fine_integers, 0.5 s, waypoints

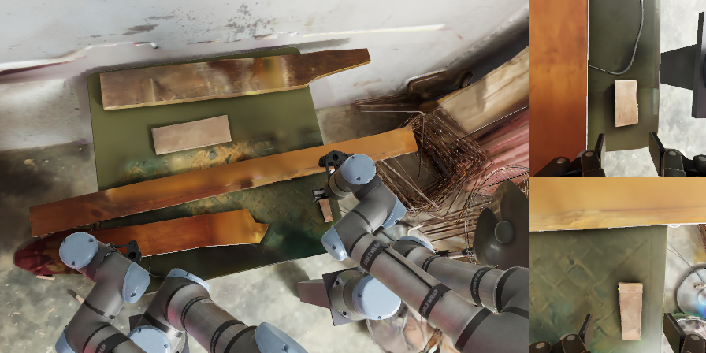R 315 -281 86, -1 0 -100, 0 -100 0, 73. L 206 381 90, -14 0 -99, -99 -1 14, 48. Camera 120 86 1239, 25 -15 -96, -20 -97 10
31521,-28140,8554,31396,44,-122,7344,20569,38125,8974,21581,-21389,-1613,4834

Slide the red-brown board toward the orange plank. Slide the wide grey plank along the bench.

32805,-27722,10367,31440,45,-41,8760,21019,39326,10751,21582,-21385,-1625,4764
